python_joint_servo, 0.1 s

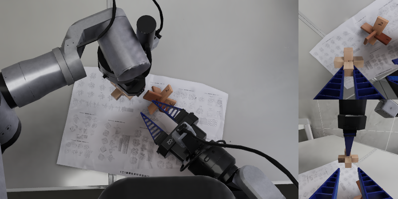R joints 10 -31 34 -110 43 -12 -36, 322 -14 140, 69 72 -9, 72 -69 1, 39. L joints -79 32 -67 -80 75 88 68, 384 49 133, -1 1 -100, -69 -72 0, 19. Camera 143 -8 1129, 20 -1 -98, -3 -100 0
right.servo_j([0.181, -0.536, 0.598, -1.913, 0.757, -0.207, -0.627])
right.gripper.move(0.039)
left.servo_j([-1.380, 0.552, -1.175, -1.400, 1.313, 1.544, 1.179])
left.gripper.move(0.019)

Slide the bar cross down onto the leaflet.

right.servo_j([0.196, -0.547, 0.595, -1.930, 0.755, -0.209, -0.625])
right.gripper.move(0.040)
left.servo_j([-1.350, 0.522, -1.224, -1.358, 1.287, 1.481, 1.187])
left.gripper.move(0.000)
